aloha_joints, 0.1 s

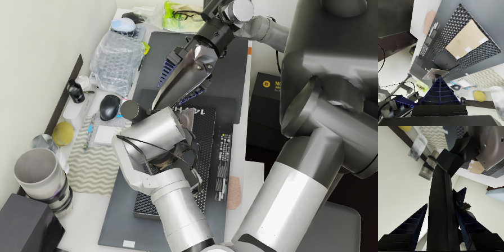R joints -8 -17 6 -124 -74 66 13, 342 27 266, 36 88 -31, -87 19 -46, 68. L joints -26 61 -17 -123 87 82 -98, 289 144 189, -4 -46 -89, 64 66 -38, 0. Camera 101 636 993, 18 -58 -80, -95 -30 0
[-0.445, 1.072, -0.294, -2.152, 1.521, 1.440, -1.710, 0.00, -0.141, -0.290, 0.106, -2.168, -1.295, 1.154, 0.222, 0.66]

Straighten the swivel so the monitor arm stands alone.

[-0.445, 1.072, -0.294, -2.153, 1.521, 1.440, -1.710, 0.01, -0.114, -0.268, 0.138, -2.175, -1.284, 1.131, 0.249, 0.26]
